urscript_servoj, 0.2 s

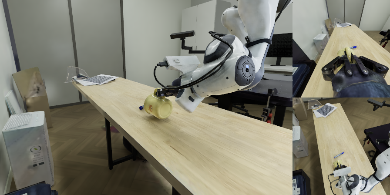R joints 39 71 -26 -73 -35 101 -44, 628 4 106, -6 -93 -35, -100 7 1, 16. Camera 1060 501 266, -57 -78 -26, -81 59 0
servoj([0.6794, 1.2417, -0.4481, -1.2781, -0.6158, 1.7619, -0.7699])
rq_move(208)

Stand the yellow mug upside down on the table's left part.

servoj([0.6557, 1.1779, -0.4401, -1.2498, -0.5567, 1.7053, -0.8153])
rq_move(255)
